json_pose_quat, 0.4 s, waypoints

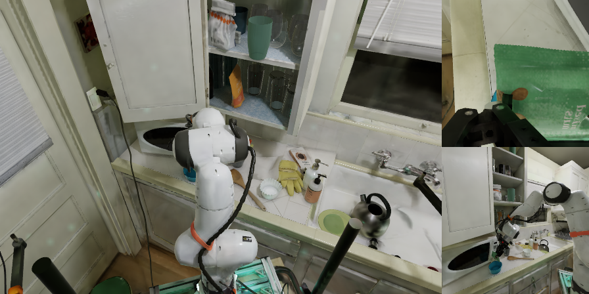R 613 -21 133, 45 44 -78, 68 -73 -2, 63. Camera -440 91 1193, 71 -17 -68, -24 -97 0
{"arm": {"position": [0.613, -0.021, 0.133], "rotation": [0.133, -0.878, -0.342, -0.307], "gripper": 0.063}}

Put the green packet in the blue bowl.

{"arm": {"position": [0.622, -0.010, 0.076], "rotation": [0.141, -0.859, -0.330, -0.364], "gripper": 0.022}}
